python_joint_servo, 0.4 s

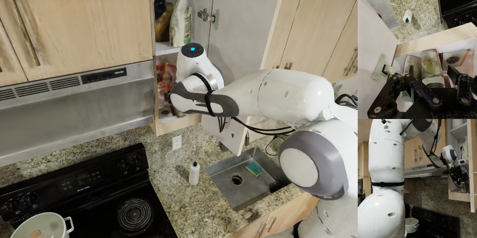R joints -25 1 35 -109 -15 134 32, 668 82 731, 45 -12 -89, 22 97 -1, 71. Camera -85 388 1282, 74 -28 -61, -34 -94 1
arm.servo_j([-0.442, 0.016, 0.616, -1.895, -0.268, 2.338, 0.564])
arm.gripper.move(0.071)

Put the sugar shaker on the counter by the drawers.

arm.servo_j([-0.434, 0.087, 0.621, -1.844, -0.299, 2.356, 0.588])
arm.gripper.move(0.072)
